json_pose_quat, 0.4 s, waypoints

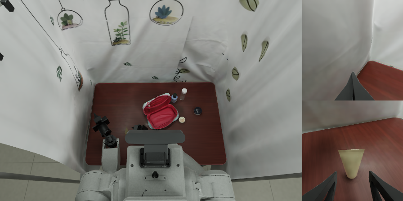R 342 136 113, 30 84 -46, 94 -33 1, 52. L 430 360 217, 83 56 -7, 56 -83 -4, 0. Camera 5 10 1346, 41 0 -91, -2 -100 -1
{"right": {"position": [0.342, 0.136, 0.113], "rotation": [0.297, -0.696, -0.496, -0.425], "gripper": 0.052}, "left": {"position": [0.430, 0.360, 0.217], "rotation": [0.214, -0.702, -0.199, -0.649], "gripper": 0.000}}

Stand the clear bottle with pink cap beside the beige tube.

{"right": {"position": [0.411, 0.008, 0.117], "rotation": [0.250, -0.738, -0.409, -0.475]}}
